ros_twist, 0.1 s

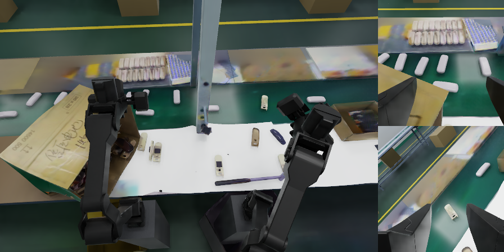R 219 -355 377, 82 -46 -33, -57 -64 -51, 32. L 353 235 336, 86 1 -51, 1 -100 -1, 63. Camera -154 27 894, 55 -3 -84, -5 -100 0

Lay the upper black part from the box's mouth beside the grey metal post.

right_twist: {linear: {x: 0.000, y: 0.000, z: 0.000}, angular: {x: 0.00, y: 0.00, z: 0.00}}
right_gripper: {position: 0.032}
left_twist: {linear: {x: -0.029, y: -0.072, z: -0.066}, angular: {x: -0.08, y: 0.12, z: -0.08}}
left_gripper: {position: 0.063}
